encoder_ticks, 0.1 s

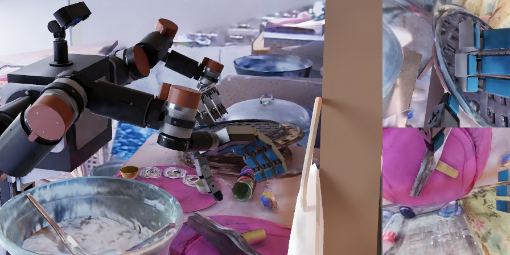R joints -136 -80 -79 59 -116 -62 51, 594 -242 176, 38 -30 -88, -74 -66 -10, 129, tips -101 -38 148, -157 -192 133, -126 -207 132, -97 -225 130. L joints -111 6 -43 83 -18 90 144, 325 530 65, 50 -9 -86, 62 -66 43, 0, tips -99 70 133, -85 92 119, -47 85 85, -23 101 75. Camera 894 -1679 825, -27 91 -32, 96 28 0
506,1142,1152,2715,728,1341,2632,129,-101,-38,148,-157,-192,133,-126,-207,132,-97,-225,130,786,2118,1558,2992,1841,3075,3690,0,-99,70,133,-85,92,119,-47,85,85,-23,101,75

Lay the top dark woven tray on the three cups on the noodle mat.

506,1142,1152,2716,728,1341,2632,131,-102,-39,148,-157,-191,133,-126,-206,132,-97,-225,130,782,2129,1556,3001,1840,3070,3680,0,-100,70,133,-85,92,119,-47,85,85,-23,101,75
